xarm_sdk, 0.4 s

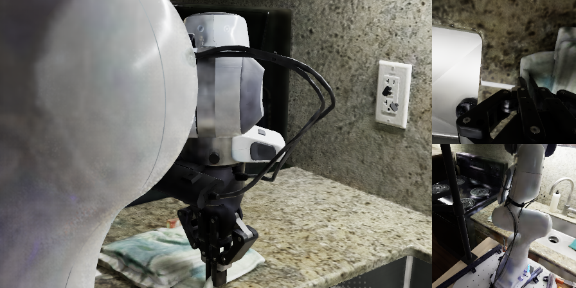R 350 263 21, 0 0 -100, -13 99 0, 9. Camera -74 -308 409, 57 77 -28, 80 -60 0
arm.set_servo_cartesian([349.7, 262.6, 20.6, 179.9, 0.0, -172.7])
arm.set_gripper_position(87)

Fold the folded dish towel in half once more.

arm.set_servo_cartesian([350.3, 268.1, 50.4, 179.8, -3.3, -173.8])
arm.set_gripper_position(0)
